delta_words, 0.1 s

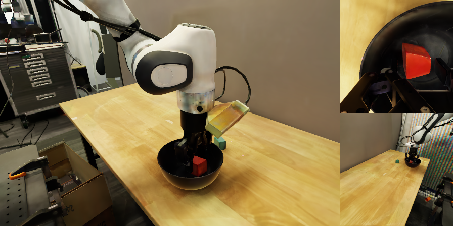R 46 374 467, -1 100 2, -65 1 -76, 52. Camera 409, -3 43 90, 100 6 0

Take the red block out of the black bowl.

R right 6 down 3 tipnear 1 tipright 1 close 40
